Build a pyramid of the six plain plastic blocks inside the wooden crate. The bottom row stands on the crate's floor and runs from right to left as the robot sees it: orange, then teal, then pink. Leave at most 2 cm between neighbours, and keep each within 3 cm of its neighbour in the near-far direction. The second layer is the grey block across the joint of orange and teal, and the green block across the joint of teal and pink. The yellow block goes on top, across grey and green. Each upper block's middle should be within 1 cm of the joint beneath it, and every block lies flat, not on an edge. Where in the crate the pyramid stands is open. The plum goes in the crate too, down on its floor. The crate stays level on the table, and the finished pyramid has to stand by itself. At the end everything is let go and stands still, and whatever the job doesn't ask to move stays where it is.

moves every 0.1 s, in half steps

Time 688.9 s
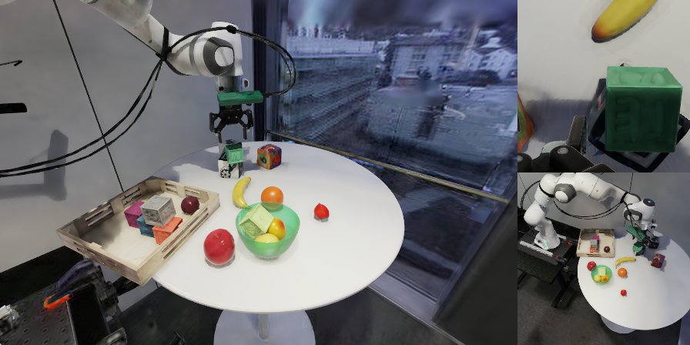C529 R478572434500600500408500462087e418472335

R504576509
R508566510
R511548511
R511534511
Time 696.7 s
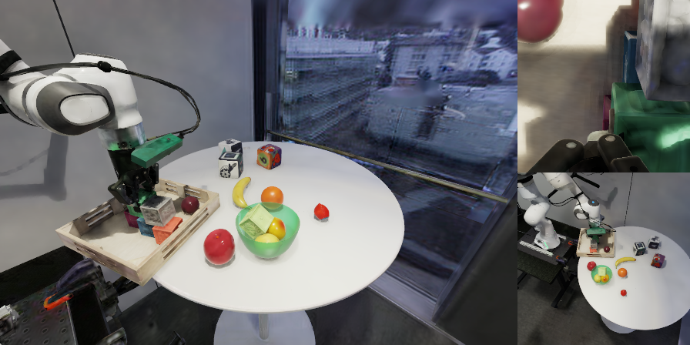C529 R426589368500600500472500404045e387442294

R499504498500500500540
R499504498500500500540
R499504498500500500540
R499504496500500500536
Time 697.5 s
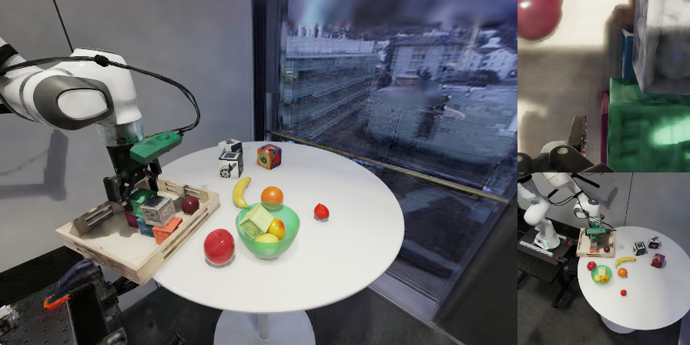C529 R426585367499600500472500404086e385442290

R566370484506502511492
R607370473511504519495
R646410462515506529500
R666452459515508535500
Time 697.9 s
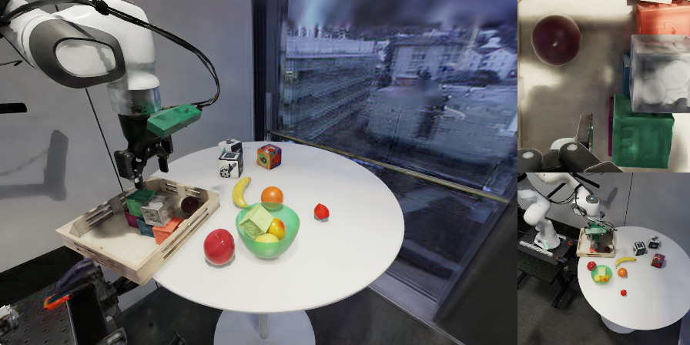C529 R440567363490599507470503405080e383442282

R674494462515508541500
R678522467513506546500
R684538473511506547500
R690546478512504549500
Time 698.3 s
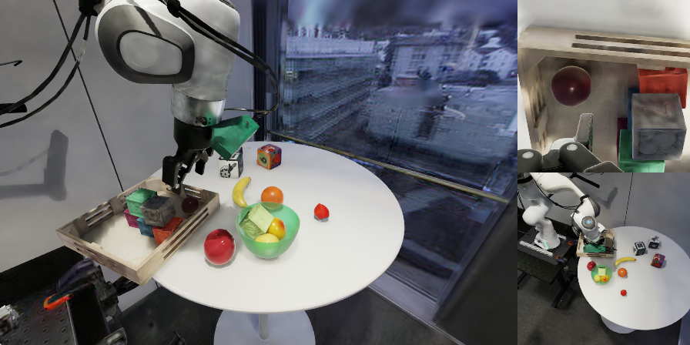C529 R464566356469593518464506407080e398444290

R695550478511504547500
R700552476511504547500
R700554474508502544500
R697554473507500540500
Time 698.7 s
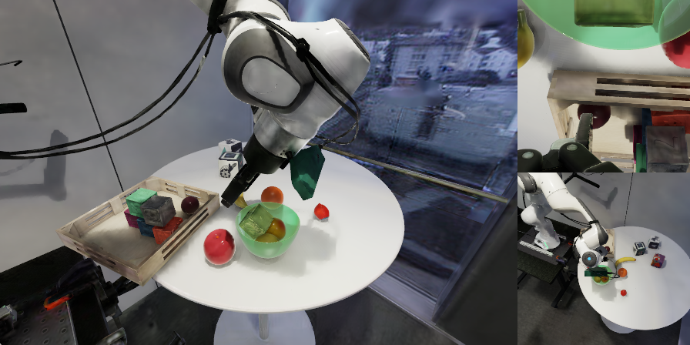C529 R490569351450582528459506409080e423456303

R658562483504498533500
R621568493500498523500
R565566508497496516500e592602506
R525556514495496510500e554562501
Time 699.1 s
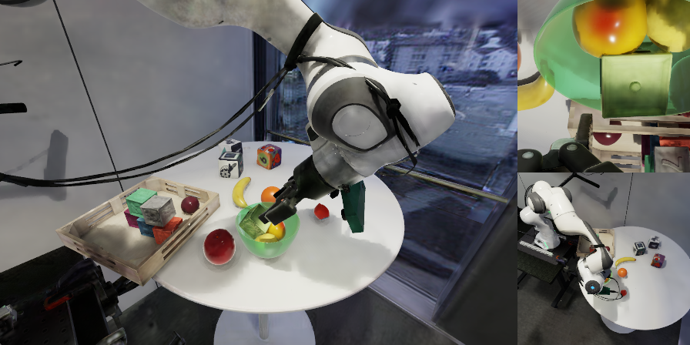C529 R506578350442575531458505409080e442473307

R507534512496496506500
R504516499493498503500
R507508491490500502500
R507506485490500502500
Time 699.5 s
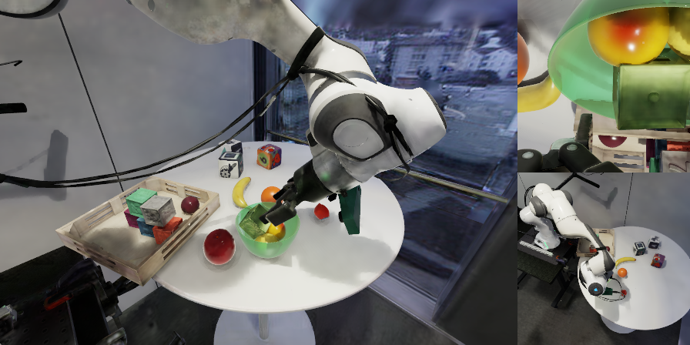C529 R506580353440574532459506409080e444475307

R506508483490500502500
R504510483490500502500
R503510486490500502500
R501508491493500503500
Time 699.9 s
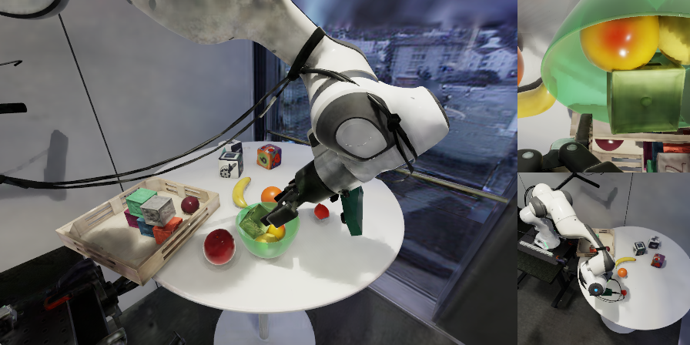C529 R507581351440575530459503409080e445476306

R500506496
hold
hold
hold
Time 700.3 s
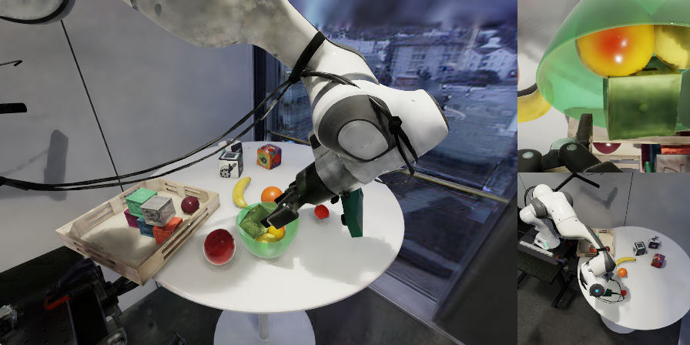C529 R507581350439574528459501409080e445477307

hold
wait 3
R489508504506500500500
R478516510511502502500
R462532519522504502500
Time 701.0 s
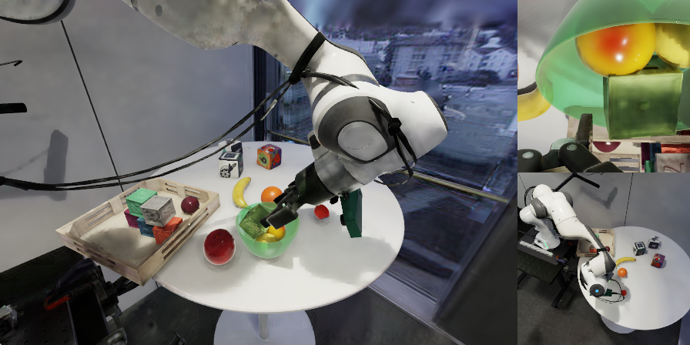C529 R506582351439573529459502409080e446477306

R450546527534506504500
R449552530530506501500e499486475
R453554528521506499500e499486475
R461544527514506497500
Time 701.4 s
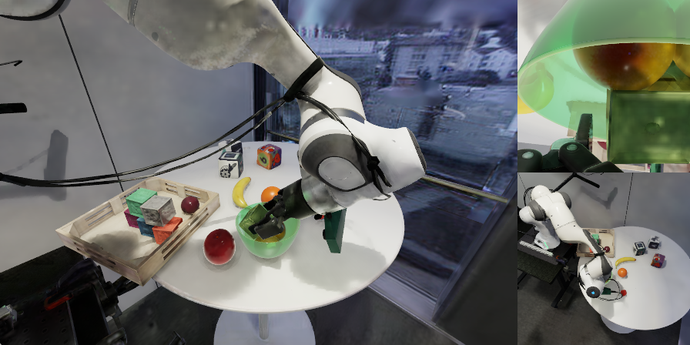C529 R499589354436568537458510410080e447477304

R468534523509504495500
R475526518506504493500
R480522514506504493500
R485516510504504494460e496484482
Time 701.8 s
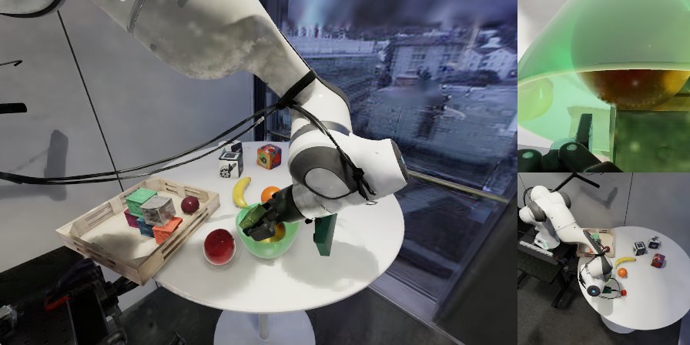C529 R496593357437567538458511410079e447477303

R488510507504504494460e496484478
R490506502504504494460
R492504495500504496460
R493504492499502496460
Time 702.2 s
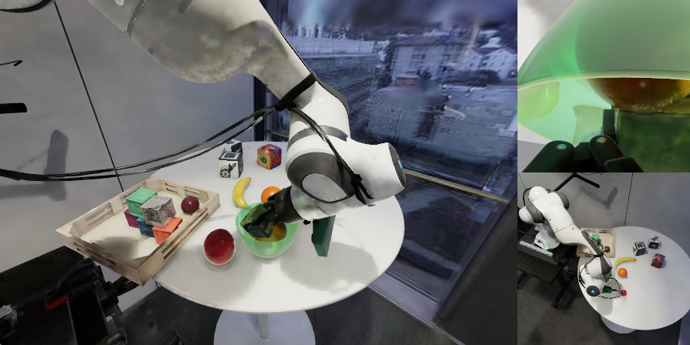C529 R496593358437566541457514411053e447477301

R492504495499502496460
R490492495499502496460e492480478
R492480495499500496460e489476472
R493478494
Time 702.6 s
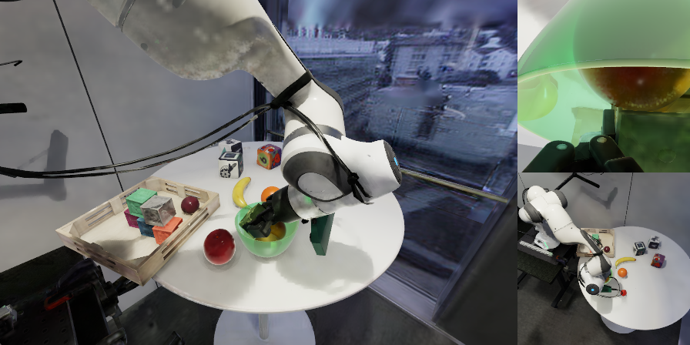C529 R495592358438568540457514411053e447476299

R495482493
R496490495
R497496497
hold
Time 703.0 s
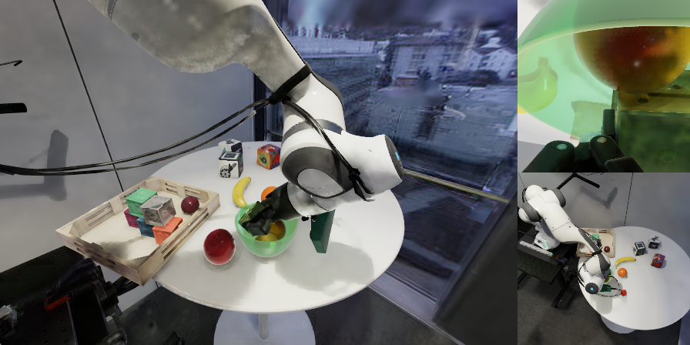C529 R495591358439568540457515411053e446474297

hold
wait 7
R499486498
R498472494
R488438490
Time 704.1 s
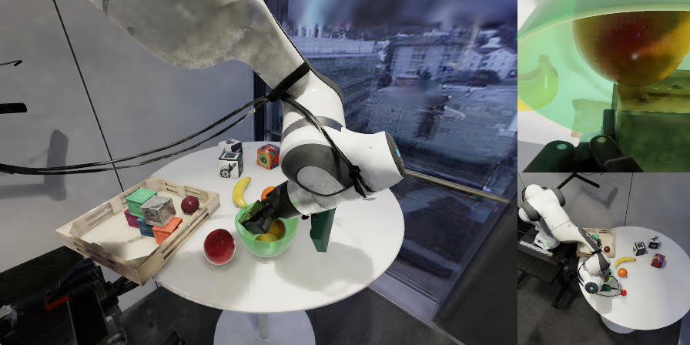C529 R495589357439568540457514411053e445473297

R477408485
R439376486501496515490e449438468
R405356491504492526490e445436467
R371368499507486540490
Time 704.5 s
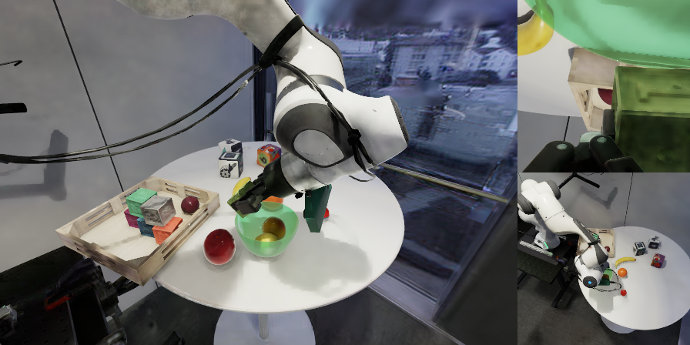C529 R487572356434564540458512410053e439465294

R352388504508484548490
R337414516508482557490
R331428527512484562490
R328436537516486565490
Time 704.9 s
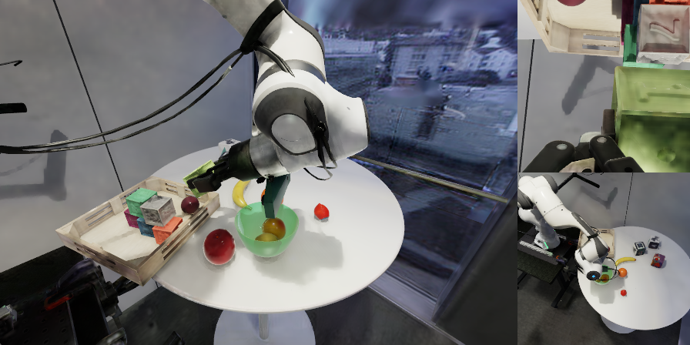C529 R463560357415543532466503406053e435461293

R331438538516488565490
R334464537516492560490
R341492538514494555490e519518506
R382534532513498540490e536534506
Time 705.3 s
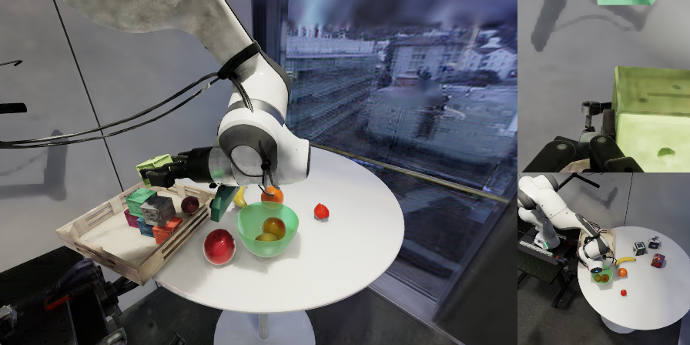C529 R436557361405517526473498404053e436462294

R423562527512502527490
R470572522512506515490
R499570520511508511490
R511554519511508507490
